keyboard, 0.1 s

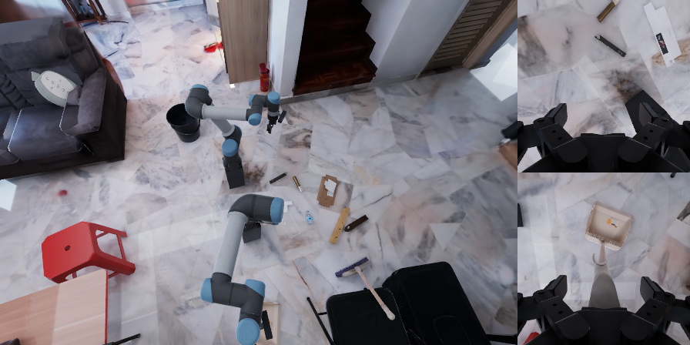R -35 1192 -50, 0 100 1, 24 1 -97, 85. L 97 1312 1145, 1 100 1, -42 1 -91, 85. Camera 1918, 0 86 51, 100 0 0

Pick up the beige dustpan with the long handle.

-
